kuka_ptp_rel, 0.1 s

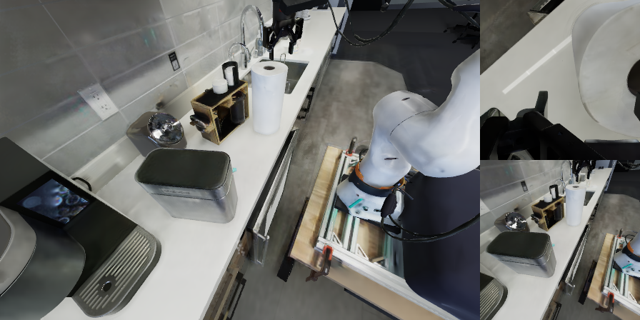R joints 30 -24 -43 -117 -20 99 29, 437 -194 302, -2 -5 -100, 59 81 -5, 76. Camera 189 489 539, 38 -52 -76, -85 -51 -8

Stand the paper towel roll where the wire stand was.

PTP_REL {A1 0.04, A2 -0.06, A3 0.20, A4 -0.14, A5 0.08, A6 -0.10, A7 0.28}
